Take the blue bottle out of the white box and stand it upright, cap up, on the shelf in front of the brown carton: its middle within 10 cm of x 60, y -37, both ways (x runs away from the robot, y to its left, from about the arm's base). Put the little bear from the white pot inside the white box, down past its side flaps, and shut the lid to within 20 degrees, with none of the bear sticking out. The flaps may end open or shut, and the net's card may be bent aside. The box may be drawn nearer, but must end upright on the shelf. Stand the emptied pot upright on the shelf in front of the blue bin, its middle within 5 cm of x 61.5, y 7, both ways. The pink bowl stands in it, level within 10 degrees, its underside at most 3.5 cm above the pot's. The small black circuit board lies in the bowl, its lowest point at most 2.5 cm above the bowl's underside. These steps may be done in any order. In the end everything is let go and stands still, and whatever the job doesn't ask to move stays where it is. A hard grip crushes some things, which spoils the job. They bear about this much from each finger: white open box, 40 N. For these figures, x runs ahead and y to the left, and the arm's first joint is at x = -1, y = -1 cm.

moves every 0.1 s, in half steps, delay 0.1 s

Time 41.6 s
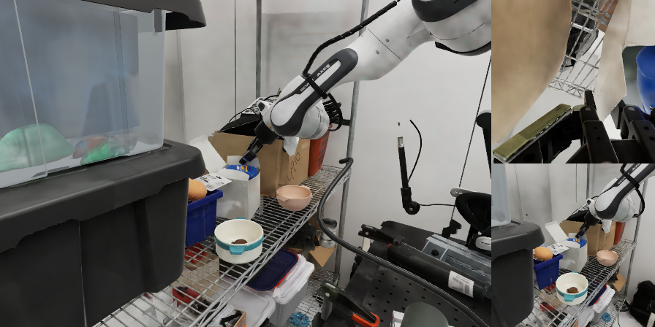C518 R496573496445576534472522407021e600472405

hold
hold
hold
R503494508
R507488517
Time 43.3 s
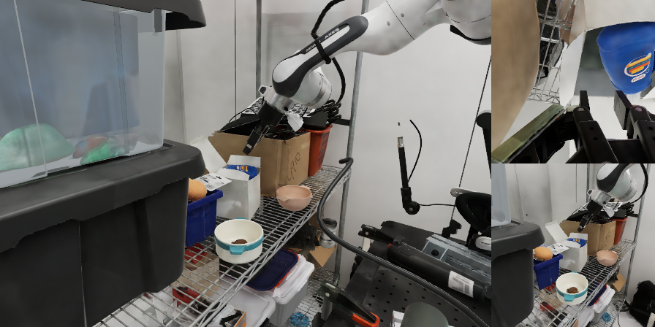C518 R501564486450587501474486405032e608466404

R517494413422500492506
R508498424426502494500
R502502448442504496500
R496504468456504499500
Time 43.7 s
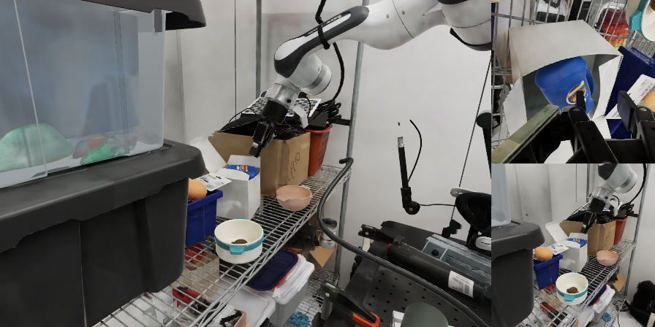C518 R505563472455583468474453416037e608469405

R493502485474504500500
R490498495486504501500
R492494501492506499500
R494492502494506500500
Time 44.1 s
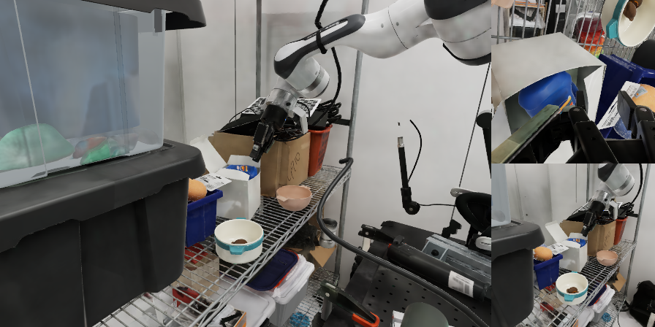C518 R505565470455580460474445420037e607474408

R496490502496506500500
R498492502
R500494502
R502498500
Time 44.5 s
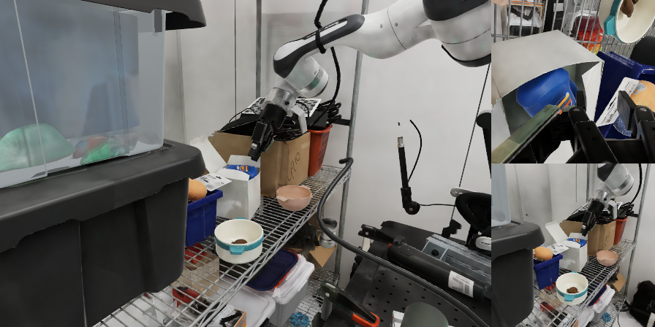C518 R504564470455579460472444422037e607474408

R504500500
R506502500
R504502500
hold
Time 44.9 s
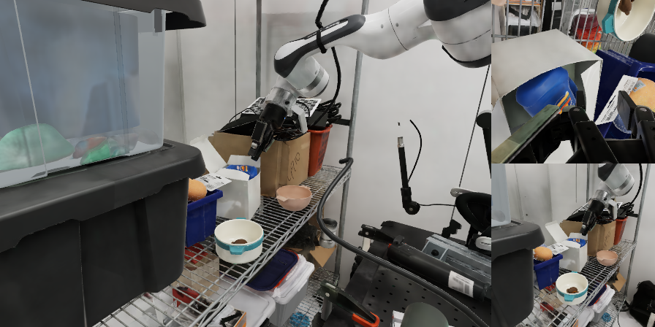C518 R504564470454579459472443423037e607475408

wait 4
R504502500
R496514496500496498500
R489526489
R477540484
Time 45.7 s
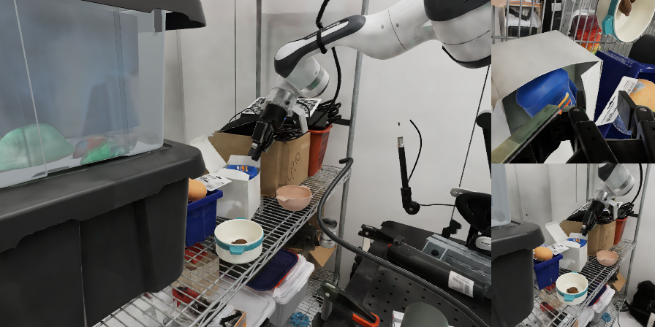C518 R504564469455579458472443422037e607475408

R469552482502496500500
R469554482
R469552486
R477544492
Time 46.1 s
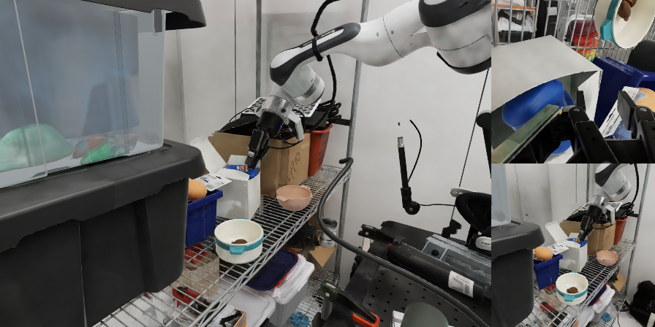C518 R500571464456578456474442423037e605478409

R482538495506500500500
R490528501506500498500
R494520506506500498500
R495516508508502499500
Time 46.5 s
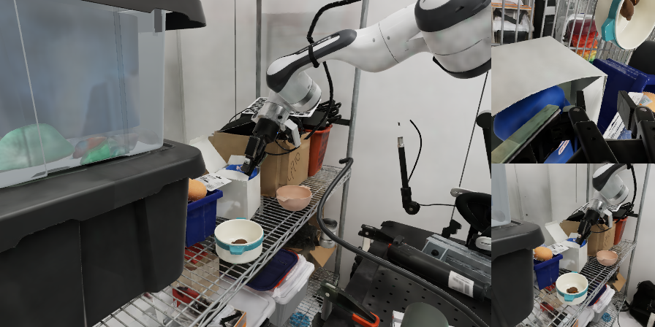C518 R499574463456578455474441423037e604480409

R495516508508502499500
R492514501508502499500
R490510495506500498500
R491502489
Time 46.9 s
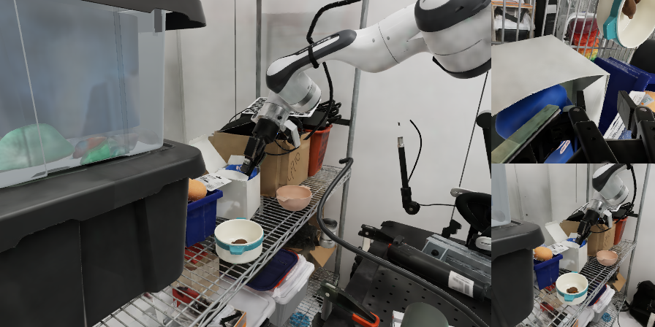C518 R498574463455578456474442423037e604480409

R491496485
R491488483
R491482483
R491476481
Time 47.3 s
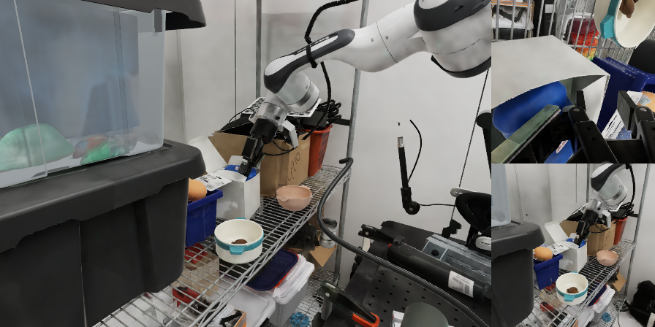C518 R496574461456578456475442422037e603479408

R490472479
R484472473
R480474468
R479480464
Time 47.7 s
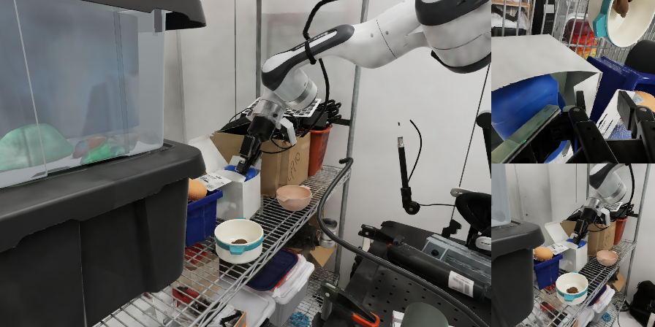C518 R494571458457579457475443421037e603477407

R477484462
R481490464
R482492469
R490492479500506502500
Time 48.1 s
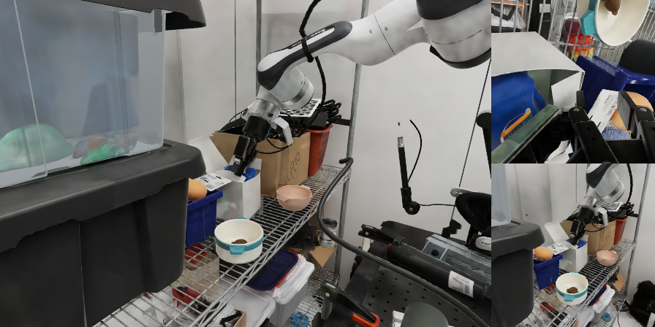C518 R491571453458580457475444421037e602475406

R495488488500506502500
R498486494500506502500
R500484496
R502484496
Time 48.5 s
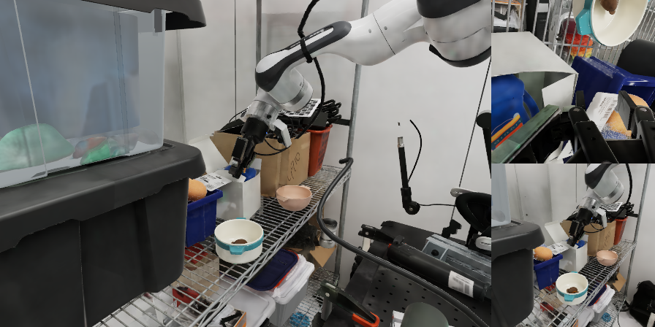C518 R490572452457580457475444421037e601474406

R502486496
R504488498
R506494498
R506498500
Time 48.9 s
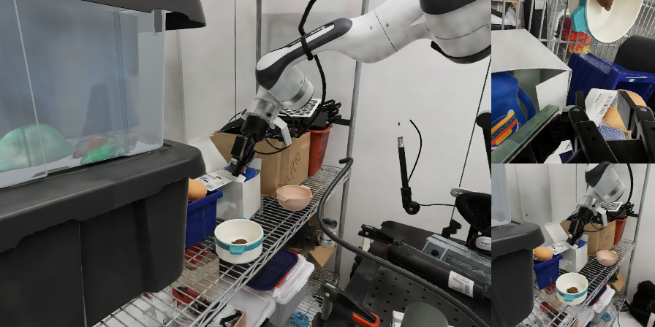C518 R489570452455579458474443422037e602472405

R504502500
R502504502
R500504502
hold
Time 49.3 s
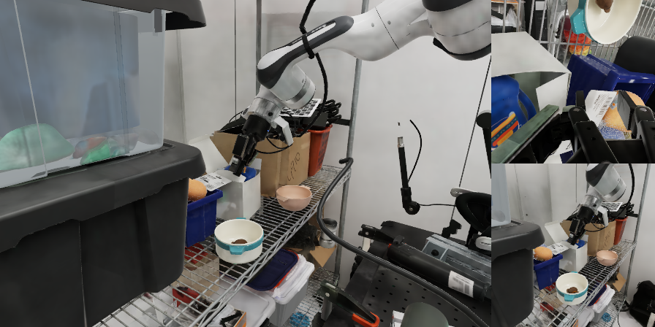C518 R490570451456579458473444422037e602471405

hold
R496500502
R496500502
R496500502
R496500502
R496500502
R496500502
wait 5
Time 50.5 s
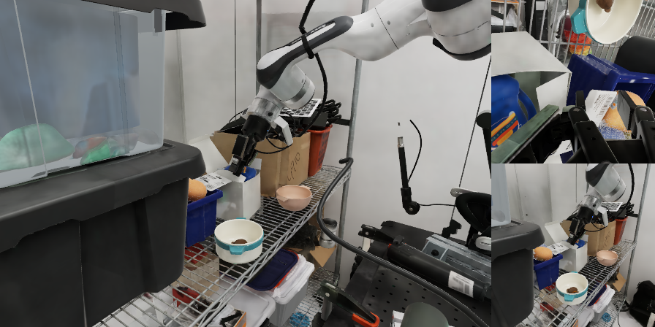C518 R490570452456579458473444422037e602471405

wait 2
R510492507
R521482514
R537478535500504500500
R550478550500508500500
R558486561498514500500
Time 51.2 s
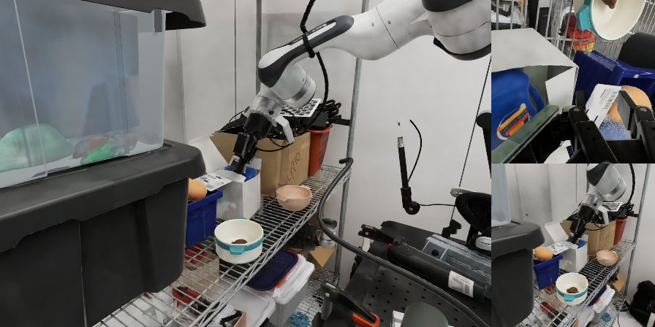C518 R492568457454580461471445422037e603471405

R557492563498516500500
R541506539496512500500
R521514518496508500500
R500524494
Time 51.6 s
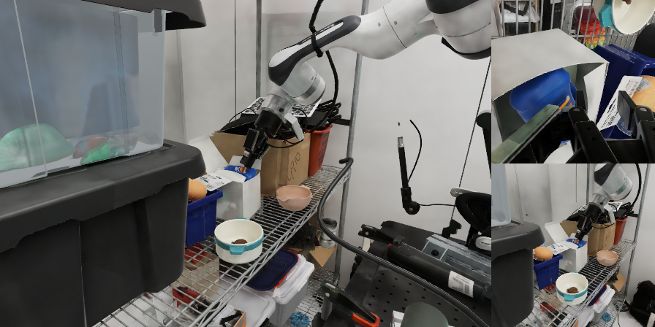C518 R499569465451580464465445425037e606471406

R485530483
R480538478
R478542476
R480540478
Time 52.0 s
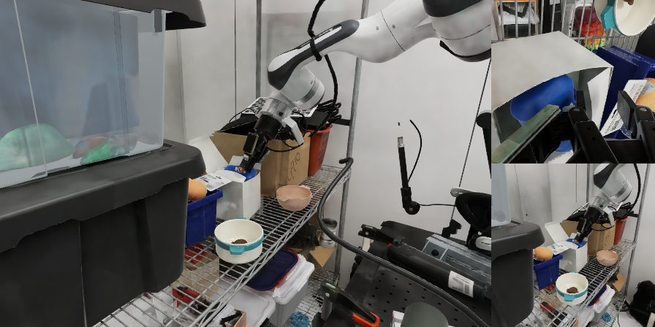C518 R497573463451579463465444425037e605473407

R483536481
R491526487
R498522494
R502518496
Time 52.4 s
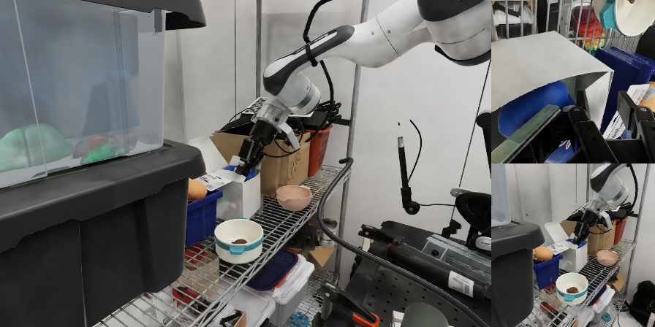C518 R494575461451579463465443425037e603474407

R504516498
R504514498
R504514498
R504514498
R504514498
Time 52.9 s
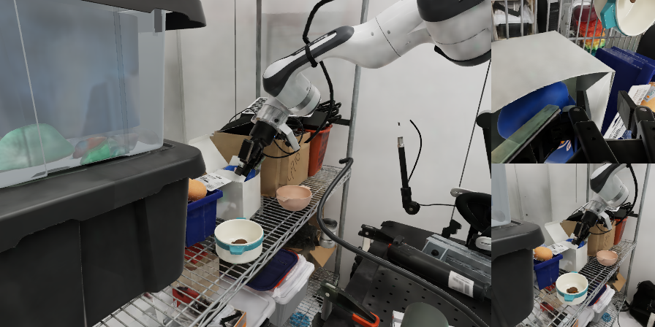C518 R494575461451579463465444425037e603474407

R504512498
R504514494504502498500
R503514490506502496500
R501514486508502497500
R501512484510502495500
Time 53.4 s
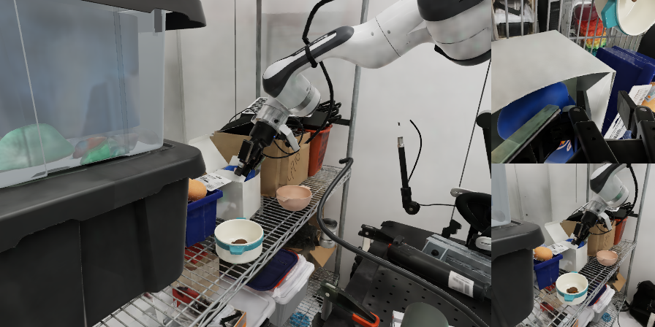C518 R494576461451580465465445425037e603474407

R503510486508502495500
R507506490506502494500
R513500491504500494500
R513500493502500494500
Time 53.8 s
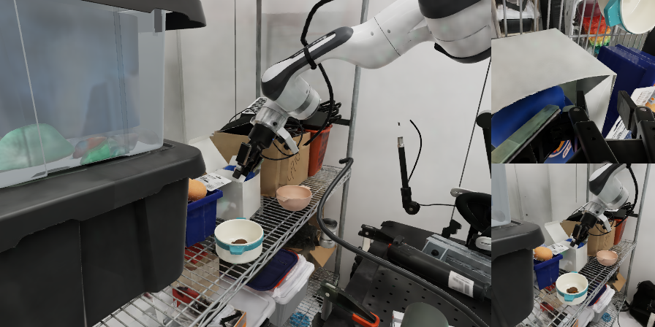C518 R493577460450580468464447423037e603473406

R513498491
R513498493
R511498493
R508498495
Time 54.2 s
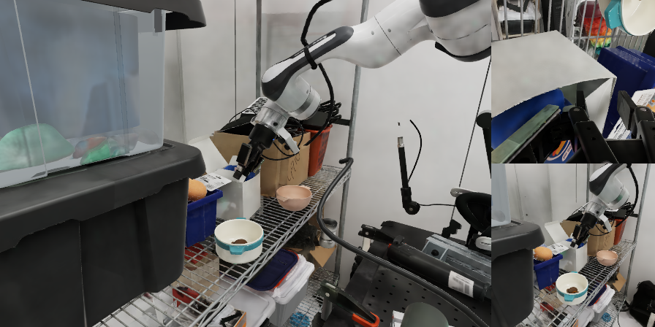C518 R494578459451581468463447423037e603472406

R504496498
R502494500
R500496500
hold
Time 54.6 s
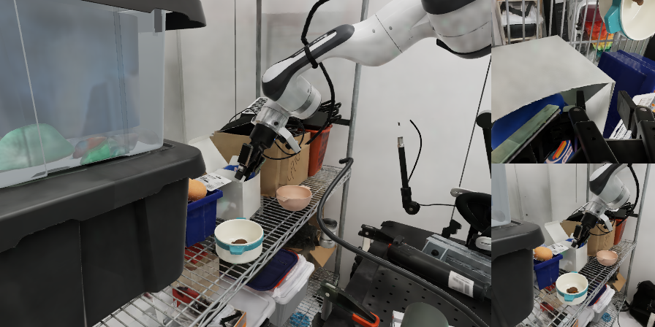C518 R495577459452582468463448423037e603471405

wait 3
R496494500
R494488498496500502500
R492482493494498504500
R489476491494498504500
R487470487492498503500
R483464483490498503500
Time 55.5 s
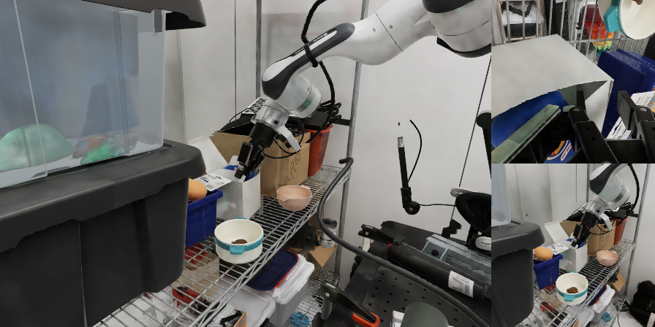C518 R494576459452582469462449423037e603470405

R482462479490498505500
R480462476490498505500
R476466470490498505500
R475470466490498505500
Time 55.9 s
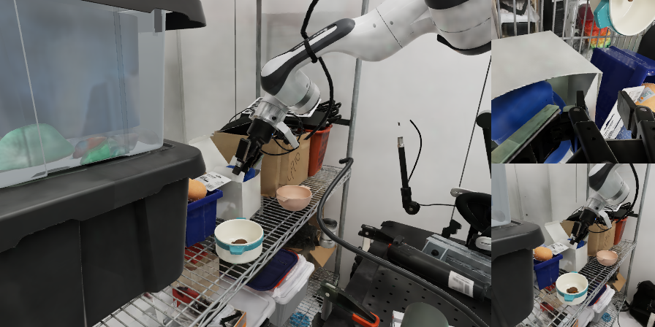C518 R492573458452582468463448423037e603469404

R473478462490498503500
R473484458492498503500
R475488460492500503500
R477490464492500503500
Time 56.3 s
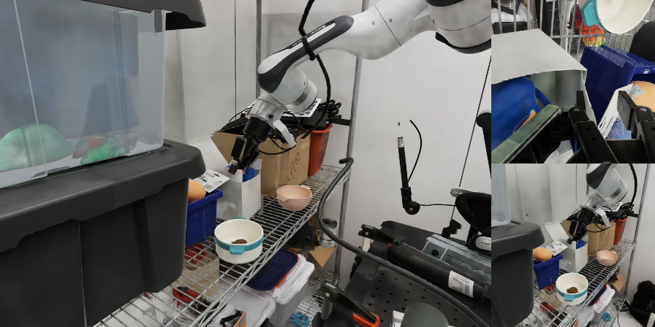C518 R489572454453581466463447424037e602468404

R480490474494500506500
R483490483494502506500
R487490487494502506500
R489488489496502506500
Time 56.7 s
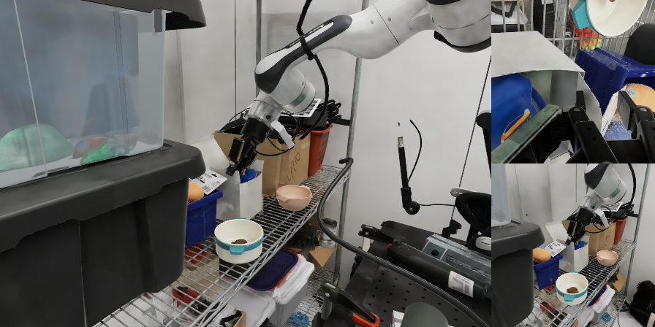C518 R488572452453581465463446424037e601468403

R489488489496502506500
R489488489496502506500
R491490491496500504500
R492492495
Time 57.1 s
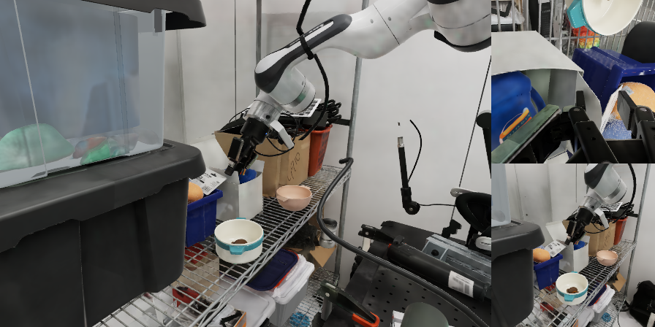C518 R487571450452580464463445425037e601468403

R496494498
hold
hold
hold
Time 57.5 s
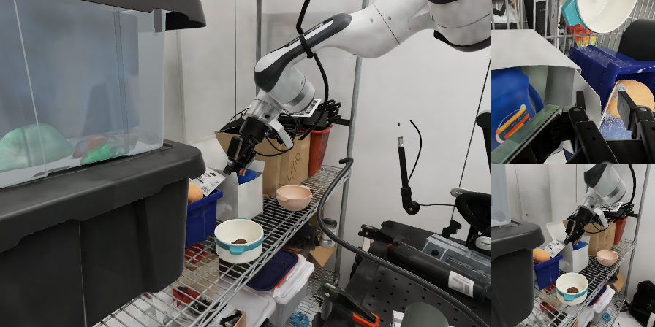C518 R487571450451580464463444426037e601468403

hold
hold
R504486502
R508472505
R512456507502494500500
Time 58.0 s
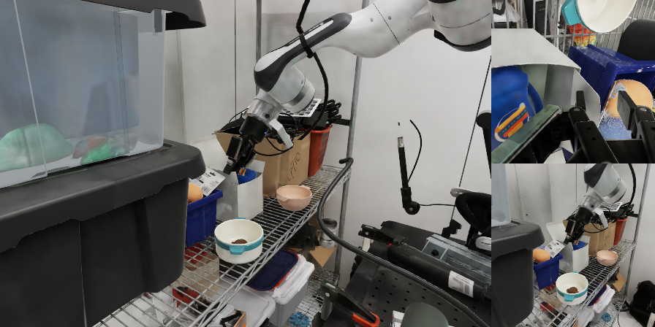C518 R487570450451580464464444425037e601467403

R515446509506488498500
R521458510518466495500
R527474510529448490500
R531494512541428485500
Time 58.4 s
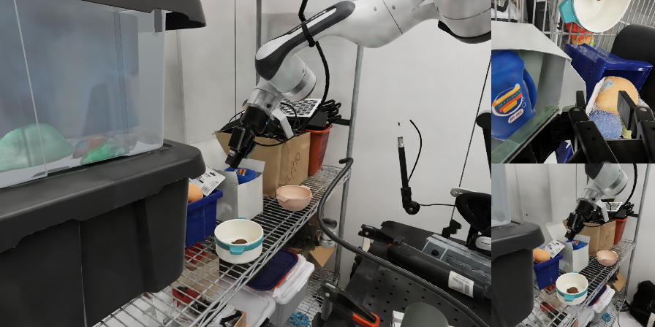C518 R489562450456582463474449418037e601464401

R529508514548418482500
R529516518554412480500
R531518520556410480500
R532516523556410480500
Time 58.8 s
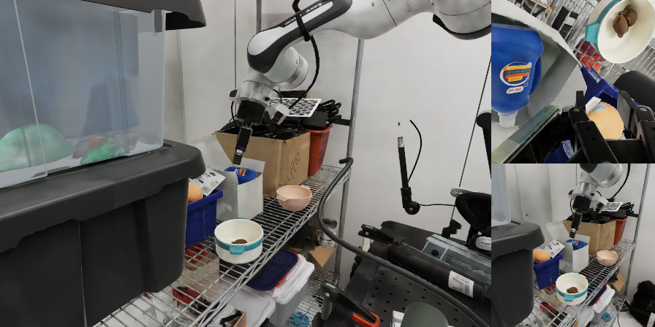C518 R492562450477592470511472405037e597462398

R536512525556410478500
R538510525552418480500
R539508521548426482500
R535506519537444485500
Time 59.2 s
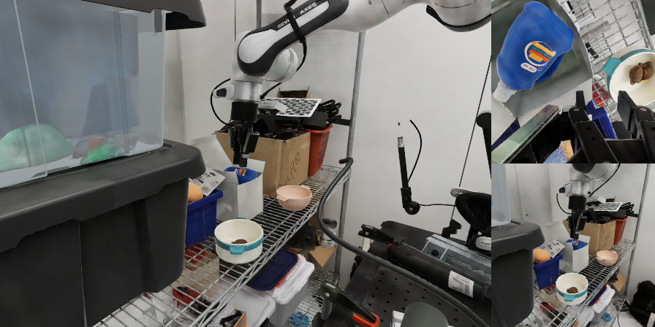C518 R495563451494599487550492414037e593459394

R527506520529458490500
R519506519521476494500
R513508519516486497500
R507508517512492499500
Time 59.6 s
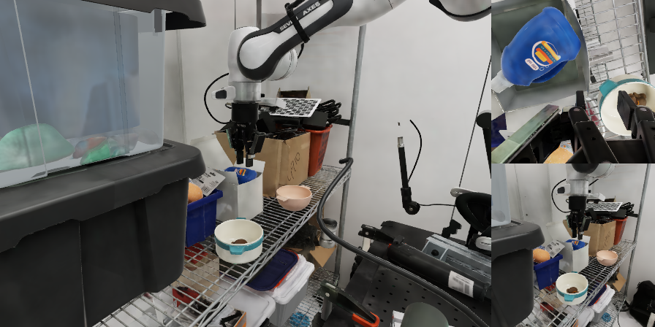C518 R498563451499600495563496423037e593456392

R505508516510496501500
R503506516510496501500
R501506516510498501500
R501506512508498499500
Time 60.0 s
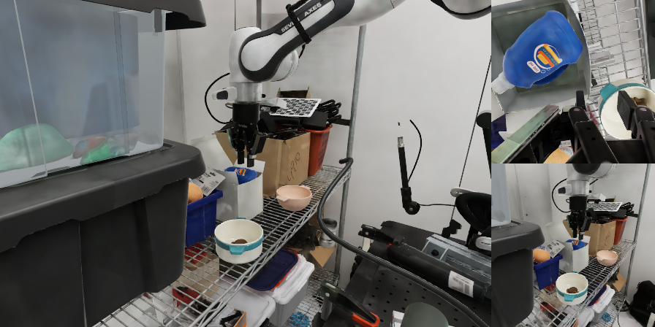C518 R498564453499600497564499424037e593456391

R500504506
hold
hold
hold
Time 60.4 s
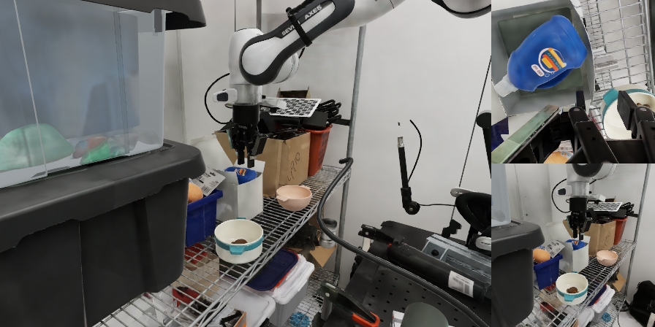C518 R498564453500600500566500424037e592455391

hold
hold
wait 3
R498514502
R496528504
